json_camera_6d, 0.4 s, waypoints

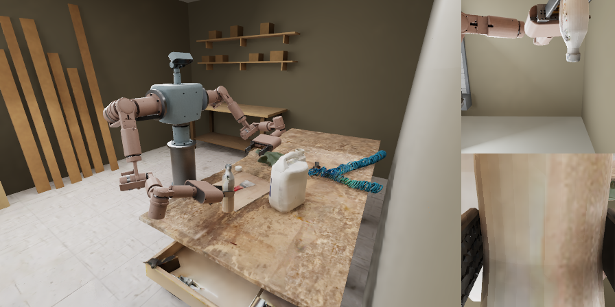R -15 171 1057, 72 10 69, -64 -28 71, 54. L 126 -9 1292, -62 42 -66, 78 21 -59, 82. Camera 662, 0 -94 -34
{"right": {"position": [-0.015, 0.171, 1.057], "rotation": [-0.265, 0.955, 0.136, -0.643, -0.280, 0.713], "gripper": 0.054}, "left": {"position": [0.126, -0.009, 1.292], "rotation": [0.110, 0.884, 0.455, 0.777, 0.209, -0.594], "gripper": 0.082}}

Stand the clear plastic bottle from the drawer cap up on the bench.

{"right": {"position": [-0.030, 0.217, 0.975], "rotation": [-0.280, 0.947, 0.155, -0.575, -0.295, 0.763], "gripper": 0.033}, "left": {"position": [0.178, -0.042, 1.380], "rotation": [0.109, 0.880, 0.462, 0.777, 0.214, -0.591], "gripper": 0.082}}
